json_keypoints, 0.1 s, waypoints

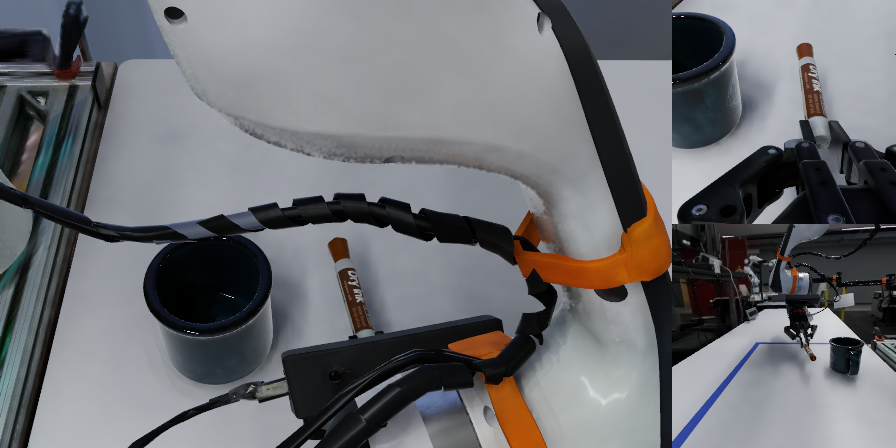R 365 -124 65, -17 84 -51, 98 21 1, 18. Camera 335 -481 662, 0 63 -77, 100 -1 0
{"arm": {"points": [386.1, -225.2, 126.2, 346.8, -127.9, 65.0, 383.7, -120.1, 65.3]}}

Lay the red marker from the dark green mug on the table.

{"arm": {"points": [389.1, -225.5, 105.9, 358.1, -128.6, 41.4, 377.6, -124.4, 41.4]}}
